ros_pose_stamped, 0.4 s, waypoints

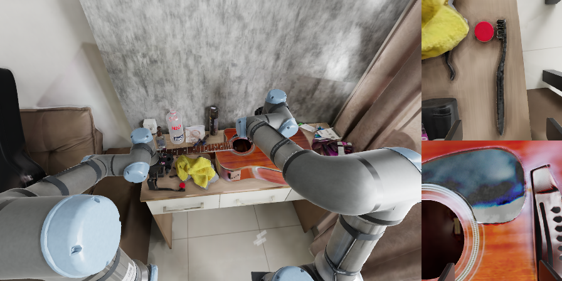R 616 -317 157, 9 1 -100, 3 -100 -1, 87. L 434 191 87, 0 -1 -100, -100 -1 0, 87. Camera -86 -65 930, 68 0 -73, 1 -100 0
right_pose: {position: {x: 0.6158, y: -0.3166, z: 0.1570}, orientation: {x: -0.999, y: -0.014, z: -0.044, w: 0.003}}
right_gripper: {position: 0.0875}
left_pose: {position: {x: 0.4338, y: 0.1907, z: 0.0869}, orientation: {x: 0.710, y: -0.704, z: 0.003, w: 0.002}}
left_gripper: {position: 0.0870}

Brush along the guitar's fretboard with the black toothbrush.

right_pose: {position: {x: 0.6159, y: -0.3165, z: 0.1572}, orientation: {x: -0.999, y: -0.014, z: -0.044, w: 0.003}}
left_pose: {position: {x: 0.4323, y: 0.1892, z: 0.0834}, orientation: {x: 0.705, y: -0.709, z: 0.001, w: 0.001}}
